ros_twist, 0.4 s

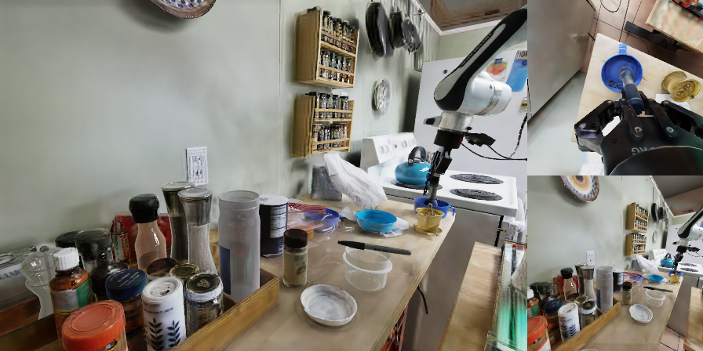R 286 -305 135, 17 7 -98, -37 93 0, 27. Camera 106 730 330, 68 -71 -21, -72 -69 0

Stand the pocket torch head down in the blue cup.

twist: {linear: {x: -0.001, y: 0.000, z: -0.002}, angular: {x: 0.00, y: 0.00, z: 0.00}}
gripper: {position: 0.000}
